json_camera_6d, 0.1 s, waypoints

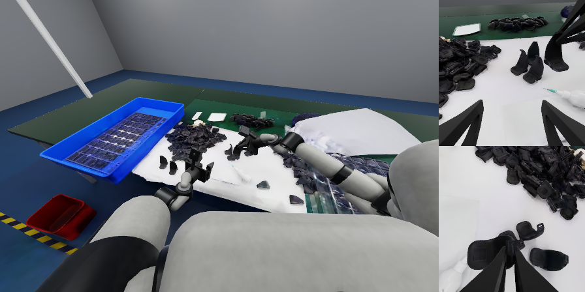R 102 5 659, -69 22 68, 26 -81 53, 8. L -58 71 595, 46 -39 80, 88 34 -34, 61. Base. Camera 595, 0 -71 -70
{"right": {"position": [0.102, 0.005, 0.659], "rotation": [-0.672, -0.545, -0.502, 0.261, -0.808, 0.528], "gripper": 0.008}, "left": {"position": [-0.058, 0.071, 0.595], "rotation": [0.137, -0.855, -0.500, 0.879, 0.338, -0.337], "gripper": 0.061}, "base": [0.000, 0.000, 0.000]}

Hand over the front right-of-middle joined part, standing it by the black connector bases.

{"right": {"position": [0.044, 0.017, 0.645], "rotation": [-0.664, -0.607, -0.436, 0.380, -0.777, 0.502], "gripper": 0.000}, "left": {"position": [-0.058, 0.071, 0.595], "rotation": [0.132, -0.855, -0.501, 0.882, 0.332, -0.335], "gripper": 0.063}, "base": [0.000, 0.000, -0.001]}
